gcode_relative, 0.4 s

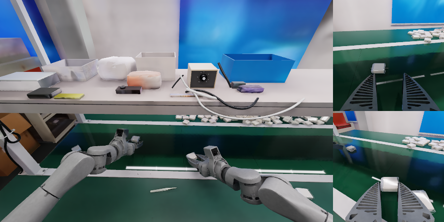R 532 -118 39, 74 35 -57, 41 -91 -3, 47. L 627 217 65, 80 -17 -58, -20 -98 1, 71. Base. Camera 50 24 658, 84 1 -54, 0 -100 -1

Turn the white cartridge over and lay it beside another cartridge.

T1 G91 G1 X-0.3 Y-1.6 Z-4.8 A-1.5 B-0.6 C0.5 S41.8
T2 G91 G1 X7.5 Y14.2 Z-5.9 A0.0 B0.0 C0.0 S72.3
